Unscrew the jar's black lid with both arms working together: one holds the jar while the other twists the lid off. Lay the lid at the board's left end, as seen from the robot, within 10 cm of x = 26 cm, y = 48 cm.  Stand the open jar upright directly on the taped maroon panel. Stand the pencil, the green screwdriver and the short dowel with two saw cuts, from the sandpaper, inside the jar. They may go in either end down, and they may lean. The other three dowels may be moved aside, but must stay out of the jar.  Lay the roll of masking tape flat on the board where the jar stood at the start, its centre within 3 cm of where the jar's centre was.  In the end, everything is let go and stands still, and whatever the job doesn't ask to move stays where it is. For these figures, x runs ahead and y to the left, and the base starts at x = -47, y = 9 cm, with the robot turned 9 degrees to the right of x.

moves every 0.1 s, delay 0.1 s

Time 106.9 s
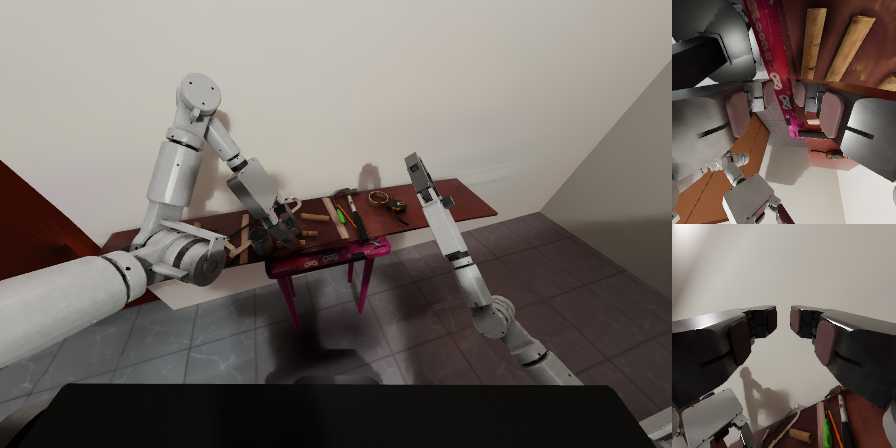C545 R556576392472455585555564553032e640644238 L468639373540591487500514599045e411587322 E500545

L493503514507500520500e514478505
L493500514507500517500e512482503
L493499513507499513506e509486502
L495498511505499509500e506491501
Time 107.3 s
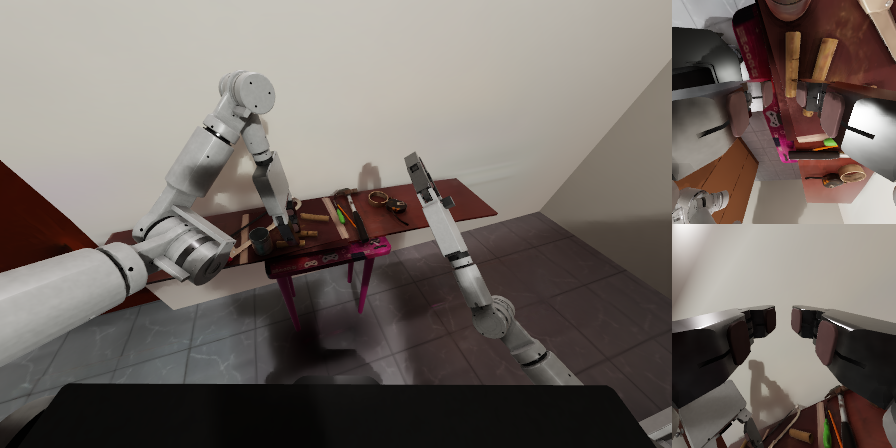C545 R556576392472455585555564553034e640644238 L465641378514599496497505600047e417579324 E500545

L497499506503500505500e504493501
L499499502501500502506e502498500
hold
hold
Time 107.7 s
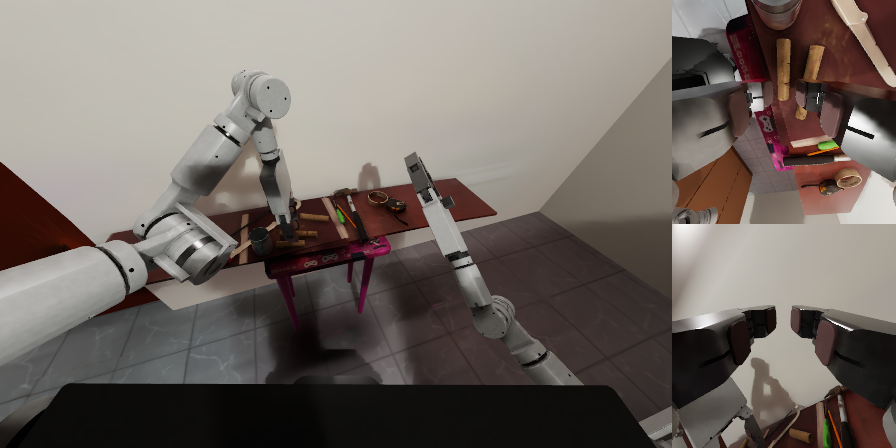C545 R556576392472455585555564553032e640644238 L464640381507600500496501600044e418577324 E500545

L500500500500500500505
hold
hold
L500500500500500500505
